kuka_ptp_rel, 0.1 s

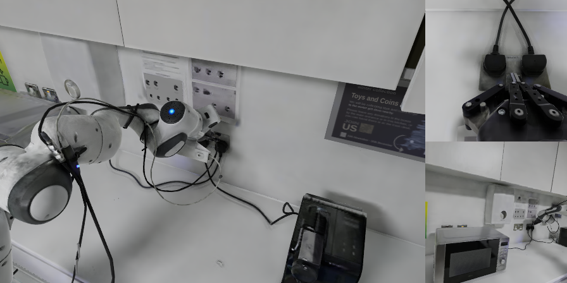R joints -10 19 1 -101 26 163 -32, 790 -130 236, 72 0 -70, -1 100 0, 0. Camera -54 -546 880, 74 36 -57, 44 -90 0

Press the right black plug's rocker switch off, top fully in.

PTP_REL {A1 0.07, A2 0.40, A3 -0.10, A4 0.56, A5 -0.08, A6 -0.15, A7 0.10}
